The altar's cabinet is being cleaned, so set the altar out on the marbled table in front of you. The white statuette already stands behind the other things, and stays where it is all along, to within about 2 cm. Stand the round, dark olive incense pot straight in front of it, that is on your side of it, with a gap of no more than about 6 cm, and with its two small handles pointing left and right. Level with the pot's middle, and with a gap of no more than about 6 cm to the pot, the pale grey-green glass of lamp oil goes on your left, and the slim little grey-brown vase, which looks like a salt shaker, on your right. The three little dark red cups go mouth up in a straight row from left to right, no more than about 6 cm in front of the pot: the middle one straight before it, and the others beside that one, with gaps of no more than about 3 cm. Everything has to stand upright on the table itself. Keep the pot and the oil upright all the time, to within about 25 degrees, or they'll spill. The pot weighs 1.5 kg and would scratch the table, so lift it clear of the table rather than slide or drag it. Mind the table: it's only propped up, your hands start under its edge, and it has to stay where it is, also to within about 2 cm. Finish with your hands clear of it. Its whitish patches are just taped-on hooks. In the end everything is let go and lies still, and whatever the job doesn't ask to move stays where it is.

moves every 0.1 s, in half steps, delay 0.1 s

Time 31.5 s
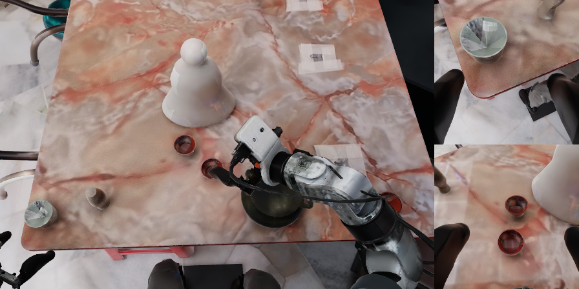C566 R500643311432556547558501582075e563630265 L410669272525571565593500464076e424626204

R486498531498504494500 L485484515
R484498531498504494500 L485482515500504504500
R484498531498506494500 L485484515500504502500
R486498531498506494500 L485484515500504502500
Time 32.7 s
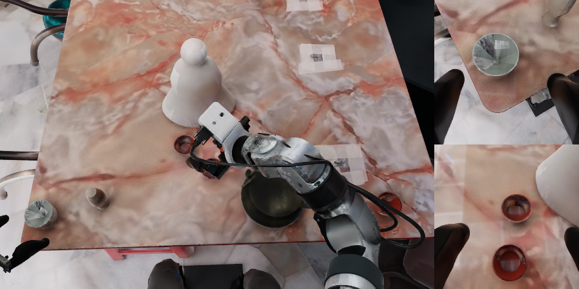C566 R490654319441569542560502580075e550628275 L408667278530574560590499456076e419624213

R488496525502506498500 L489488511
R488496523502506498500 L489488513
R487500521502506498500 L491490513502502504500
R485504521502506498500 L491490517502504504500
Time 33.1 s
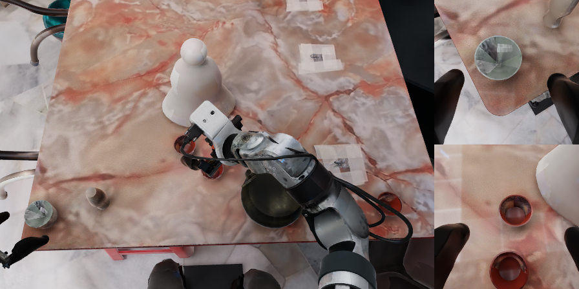C566 R487658320445572541562502579075e545628276 L407667280531575559589499455076e419623215

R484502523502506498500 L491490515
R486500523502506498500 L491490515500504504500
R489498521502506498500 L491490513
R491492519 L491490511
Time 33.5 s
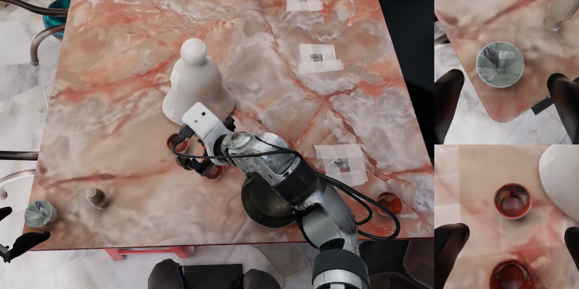C566 R485662322448575541563501577075e542629277 L407667282533575557588498452076e418623218

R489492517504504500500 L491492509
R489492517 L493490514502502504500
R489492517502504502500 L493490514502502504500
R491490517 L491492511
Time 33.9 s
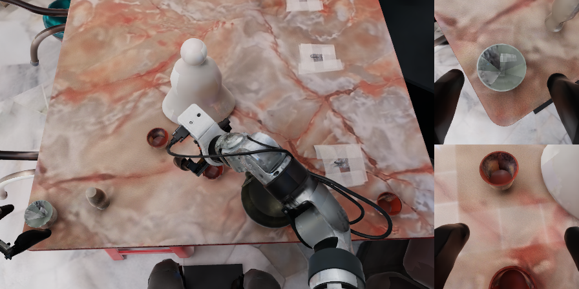C566 R484665323451577541564501576075e539629277 L408668283534576556587497451076e418623219

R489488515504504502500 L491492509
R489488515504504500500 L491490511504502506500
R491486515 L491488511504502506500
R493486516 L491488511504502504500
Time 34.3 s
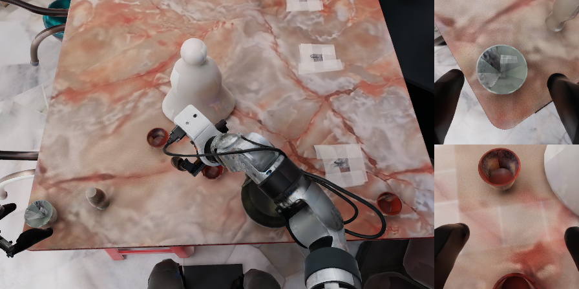C566 R482667323452578540565501576075e537629277 L408669284534576555587497450076e418624220

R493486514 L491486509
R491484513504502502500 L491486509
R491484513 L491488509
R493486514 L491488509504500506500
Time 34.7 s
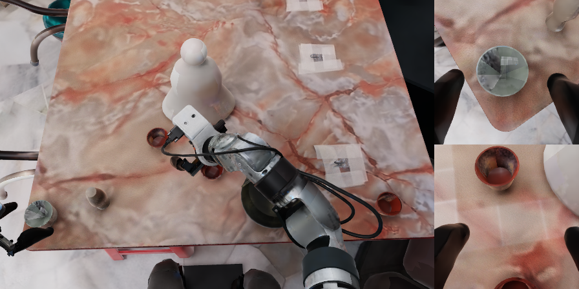C566 R482668323453579540566501575075e536629278 L408670284535576555586497450076e417624221

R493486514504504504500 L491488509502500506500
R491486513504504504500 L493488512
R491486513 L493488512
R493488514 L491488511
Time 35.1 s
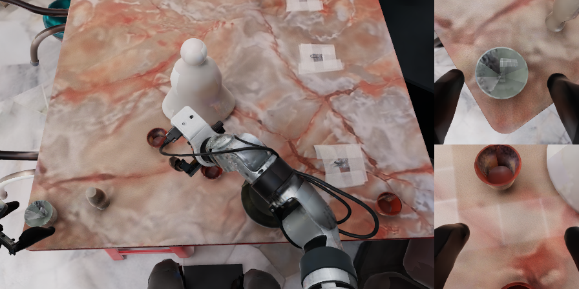C566 R481670323454579540567501575075e534629278 L409670285535577554586496449076e417624222

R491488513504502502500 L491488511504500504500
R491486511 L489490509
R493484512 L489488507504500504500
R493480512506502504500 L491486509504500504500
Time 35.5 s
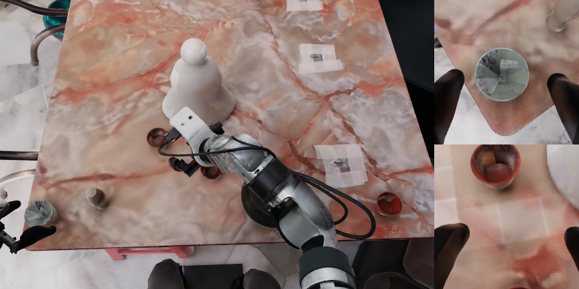C566 R481671324455580540567501574075e534630277 L409671285535577553586496449076e417624222

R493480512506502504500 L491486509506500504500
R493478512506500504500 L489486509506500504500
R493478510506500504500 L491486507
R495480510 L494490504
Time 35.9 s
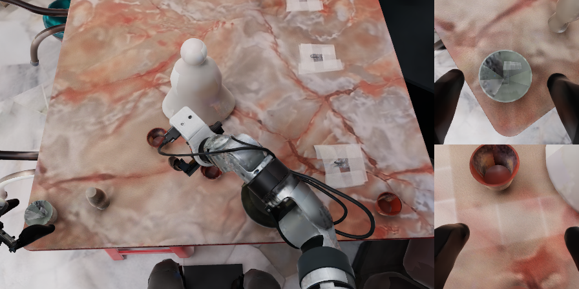C566 R481671324455579541567500574075e533629278 L408670286534577555586498449076e417624223

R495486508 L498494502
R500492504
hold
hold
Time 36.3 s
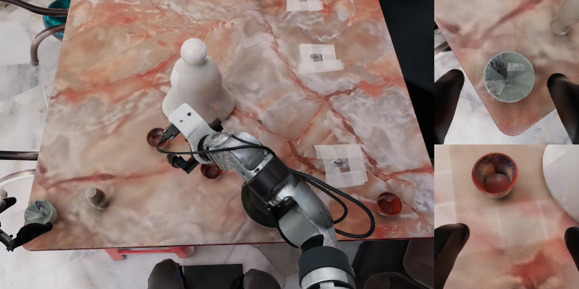C566 R480669325453578542567500574075e533629278 L407669286533576555586499449076e417624223

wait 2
R488498503504502504500 L502506500
R476496506507506511500 L502514500
R467496508511508515500 L504520500
R469498508513510515500 L504522498
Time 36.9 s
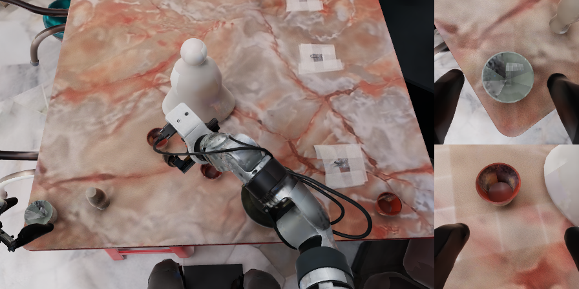C566 R477668326451574546569501572075e532631277 L408671286534576555585499448076e417625223

R467496510515508515500 L502522498
R478494507511506511500 L500516500
R478498507511506511500 L502514502
R474504506511508513500 L502514502
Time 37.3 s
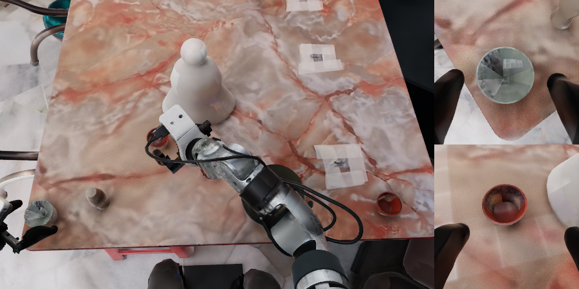C566 R473667328449567554573500569075e530634275 L408673286534576555585499448076e418626223

R467504508515510515500 L504518502
R477506509511508511500 L502514502
R483514509510508507500 L502514502
R485520509510508505500 L502512504
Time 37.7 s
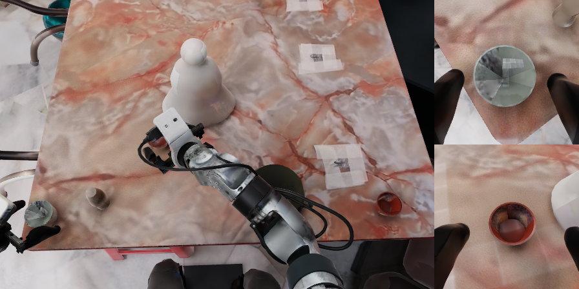C566 R468667329447558561576501565075e527637273 L409675286534576555585499448076e418627223

R484524507510506505500 L502514504
R486524507510506505500 L502514504
R492518503506504502500 L502510502
R492520499 L502508502
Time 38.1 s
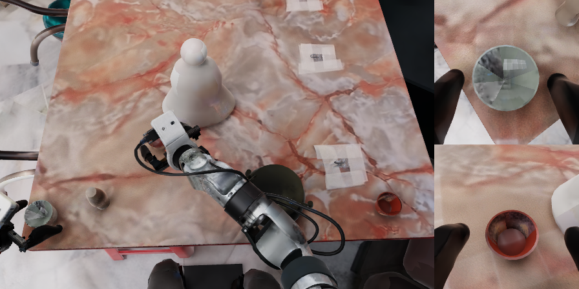C566 R465670331448553567579501561075e525638271 L409677287534576555585499448076e418628224

R492520499 L502508502
R492524499 L502508502
R492518501502498498500 L502508502
R492516501 L502506502
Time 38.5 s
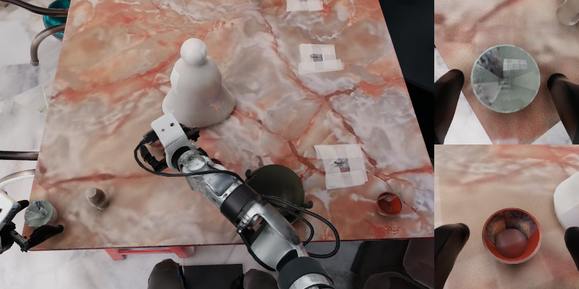C566 R465673332448553567580501561075e522638271 L409677287534576555585499448076e418629224

R492514501502498500500 L502506502
R492514499 L502506502
R492514499502500498500 L502506502
R492512499 L502506502
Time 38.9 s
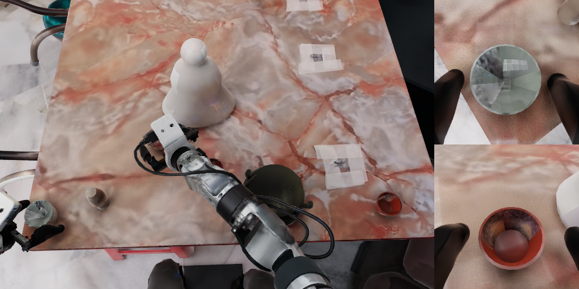C566 R464675333448552568580501560075e520637271 L409678287534576555586499448076e419629224

R494510498 L502504500
R496510500 L500502500
R494510500 L500502502
R492512499 L502504500
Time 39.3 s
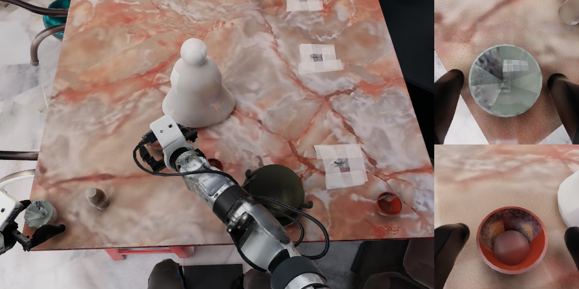C566 R463676334449552568580501560075e518636271 L409678288534576555586499448076e419630225

R494512500 L502504500
R496512500 L502504500
R496512500 L502504500
R496512498 L500502502
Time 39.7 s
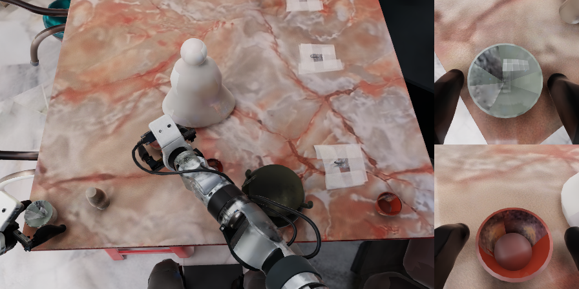C566 R462677334448552568580501560075e515634271 L410679288534576555586499448076e419630225

R500512496
R502510496
R498504496
R496502496
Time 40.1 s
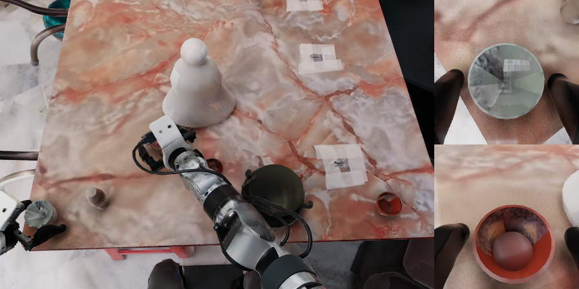C566 R463678334449552568580501559075e512632270 L410679288534576555586499448076e419630225

R494502496
R496502496
hold
hold
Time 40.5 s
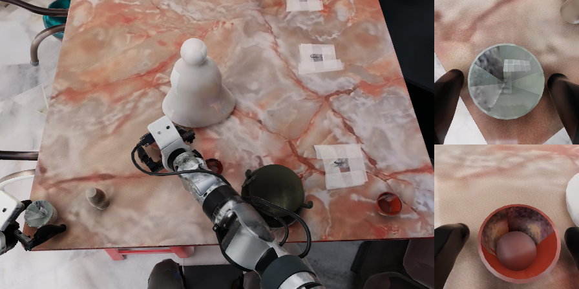C566 R462678334448552568580500560075e512632270 L410679288534576555586499448076e419630225

hold
hold
R502504500
hold
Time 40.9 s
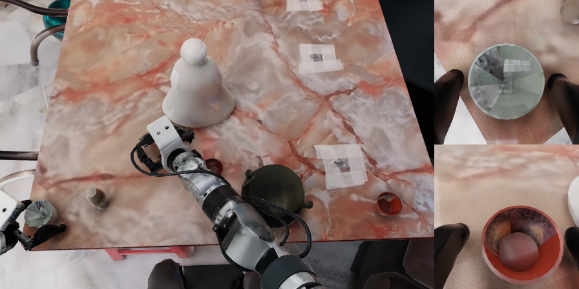C566 R462678334448552568579500561075e512632270 L410679288534576555586499448076e419630225

R504502502
hold
R498496500
hold
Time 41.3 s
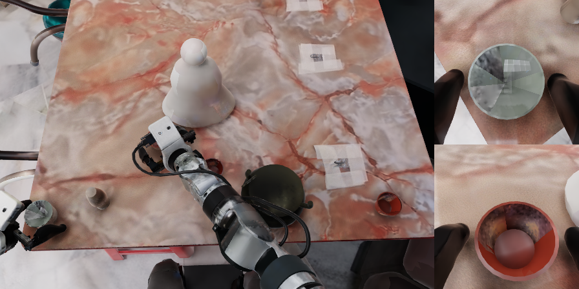C566 R463679334449553568580500560075e512632270 L410679288534576555586499448076e419630225

R496498500
hold
R504504500
hold
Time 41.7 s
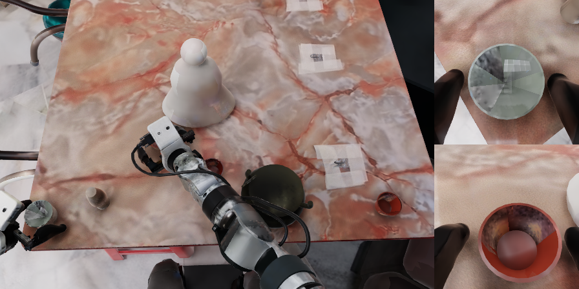C566 R462678334448553568580500561075e512632270 L410679288534576555586499448076e419630225

hold
R498500500502500502460 L500500500500500500463
R500500500502500502460 L502500500500500500463
R500500500500500500471 L502500500500500500477
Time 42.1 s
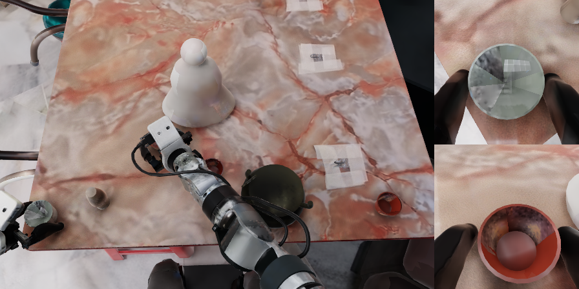C566 R462678334448551568580500561048e512632270 L410679288534576555586499449056e419630225

R500504498498500500484 L502500500500500500483
R502504500498500500484 L500500500498500500483
R502504500500500500484 L500500500500500500483
hold
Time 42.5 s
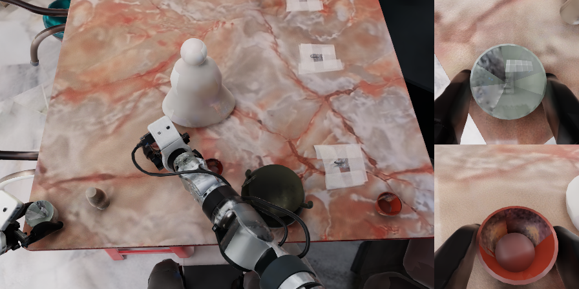C566 R462678334447551568579501561048e512632270 L410679288534576555586499448056e419630225

hold
hold
hold
R502490498 L500490500
R502478496 L502478500
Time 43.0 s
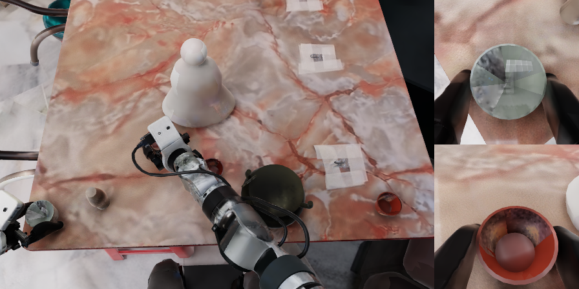C566 R463678335448551568580501560048e513633270 L410679288534577554586499448056e419630225

R495476492 L502476502
R483466489 L505468508
R486458493 L505464510
R490464495 L503468508
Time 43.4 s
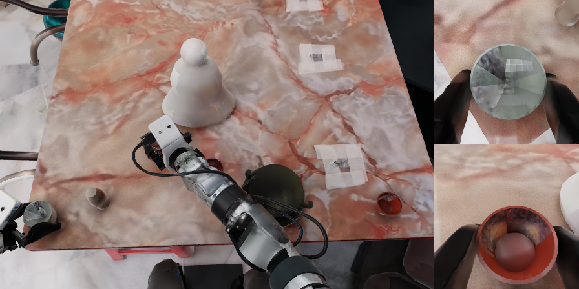C566 R464675333449553568580499560048e519636271 L410676287533578553586499448056e418628224

R488476497 L503478508
R492484499 L502488506
R494488502 L502490506
R492486501 L500492506
